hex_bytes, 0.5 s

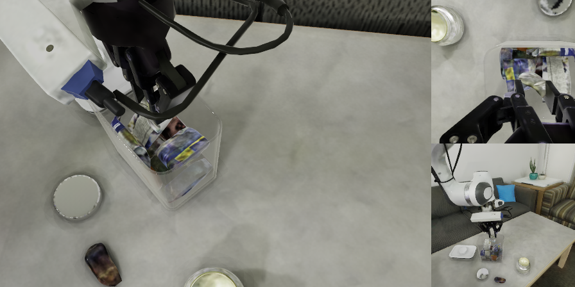R -70 396 251, 2 99 -11, -63 10 77, 30. Camera 579, -1 89 45, 100 1 0

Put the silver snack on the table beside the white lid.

9A0AE17877B67C77EDFE9
